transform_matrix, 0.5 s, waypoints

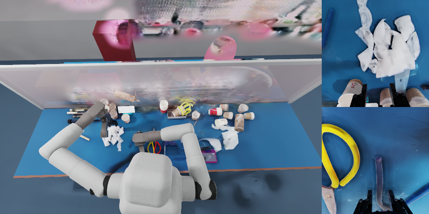R 332 130 18, 23 5 -97, -21 98 0, 31. L 415 359 133, -1 0 -100, -10 100 0, 44. Camera 5 -42 1180, 49 2 -87, 4 -100 0
right matrix: -0.949 -0.212 0.233 0.332 -0.205 0.977 0.053 0.130 -0.239 0.003 -0.971 0.018; gripper: 0.031
left matrix: -0.995 -0.096 -0.006 0.415 -0.096 0.995 0.000 0.359 0.006 0.001 -1.000 0.133; gripper: 0.044

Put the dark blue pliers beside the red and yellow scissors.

right matrix: -0.949 -0.215 0.231 0.338 -0.207 0.977 0.056 0.090 -0.238 0.005 -0.971 0.070; gripper: 0.045
left matrix: -0.996 -0.093 -0.010 0.414 -0.093 0.996 -0.003 0.359 0.011 -0.002 -1.000 0.133
